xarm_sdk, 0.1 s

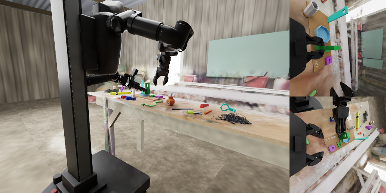R 422 -181 135, 38 43 -82, 81 -58 7, 60. L 451 -22 64, 87 -23 -44, -26 -96 -1, 16. Camera -577 -840 258, 76 62 -18, 63 -77 0
right.set_servo_cartesian([422.1, -181.0, 134.6, 175.3, -34.3, 56.8])
right.set_gripper_position(550)
left.set_servo_cartesian([450.6, -21.7, 63.8, -178.6, -63.8, -16.6])
left.set_gripper_position(146)

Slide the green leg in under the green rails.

right.set_servo_cartesian([422.0, -181.0, 134.5, 175.3, -34.3, 56.8])
left.set_servo_cartesian([450.1, -29.3, 53.8, -179.7, -62.3, -13.8])
left.set_gripper_position(0)
